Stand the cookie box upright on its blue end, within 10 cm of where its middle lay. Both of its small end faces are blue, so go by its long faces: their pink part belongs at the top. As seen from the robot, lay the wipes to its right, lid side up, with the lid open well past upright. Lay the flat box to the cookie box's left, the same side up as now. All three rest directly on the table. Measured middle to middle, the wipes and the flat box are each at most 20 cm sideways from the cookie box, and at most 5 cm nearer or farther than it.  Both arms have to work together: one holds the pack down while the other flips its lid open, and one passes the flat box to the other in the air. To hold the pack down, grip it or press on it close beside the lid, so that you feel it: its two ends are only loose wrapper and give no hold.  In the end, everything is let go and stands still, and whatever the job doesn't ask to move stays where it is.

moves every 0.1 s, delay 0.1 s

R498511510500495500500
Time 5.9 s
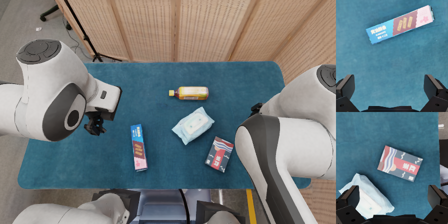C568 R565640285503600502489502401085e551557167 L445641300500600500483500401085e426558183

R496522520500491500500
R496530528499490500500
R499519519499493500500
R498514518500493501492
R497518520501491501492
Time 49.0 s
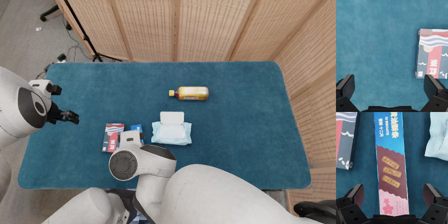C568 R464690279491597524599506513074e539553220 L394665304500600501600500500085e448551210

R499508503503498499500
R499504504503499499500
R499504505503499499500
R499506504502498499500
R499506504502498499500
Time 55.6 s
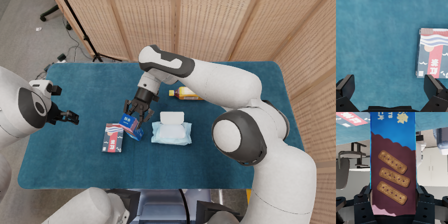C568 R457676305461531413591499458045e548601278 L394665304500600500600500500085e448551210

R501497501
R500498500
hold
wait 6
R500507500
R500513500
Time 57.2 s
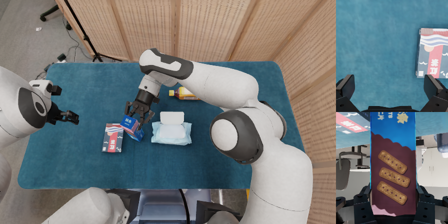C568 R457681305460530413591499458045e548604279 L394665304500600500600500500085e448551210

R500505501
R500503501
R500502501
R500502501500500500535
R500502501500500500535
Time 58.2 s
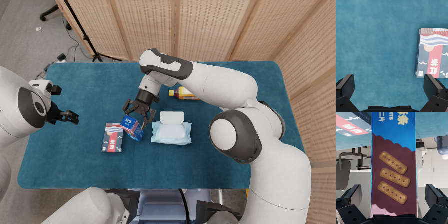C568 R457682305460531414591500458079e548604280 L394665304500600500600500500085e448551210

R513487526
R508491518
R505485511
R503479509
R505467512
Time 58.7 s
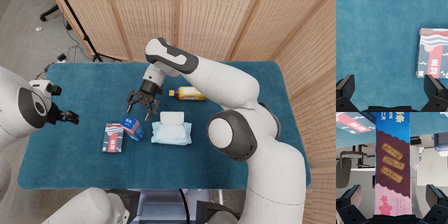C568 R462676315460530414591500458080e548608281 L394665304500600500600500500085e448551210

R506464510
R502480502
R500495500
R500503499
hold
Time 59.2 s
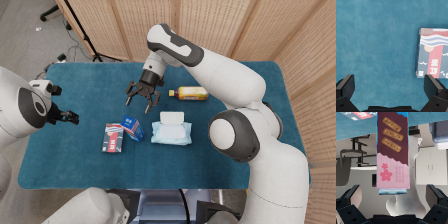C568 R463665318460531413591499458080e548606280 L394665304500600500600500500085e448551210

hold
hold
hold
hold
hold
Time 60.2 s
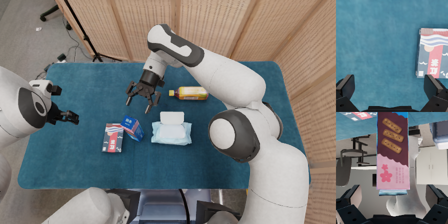C568 R464665318460530414591499458080e548606280 L394665304500600500600500500085e448551210

hold
hold
hold
hold
hold
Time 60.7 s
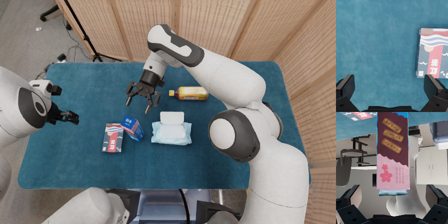C568 R463665318460530414591500458080e548606280 L394665304500600500600500500085e448551210

done
